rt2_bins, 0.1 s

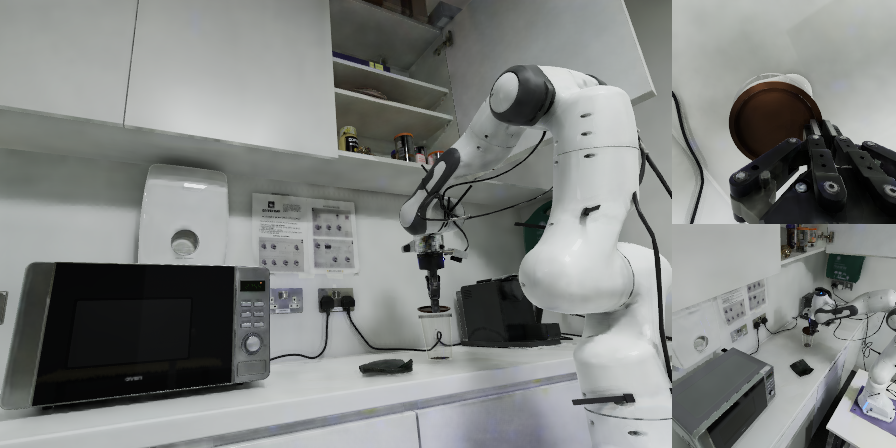R 508 -85 147, 17 -10 -98, -82 53 -20, 8. Camera -351 599 124, 88 -39 27, -39 -92 -5

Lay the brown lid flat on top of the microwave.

0 122 138 136 129 130 132 255
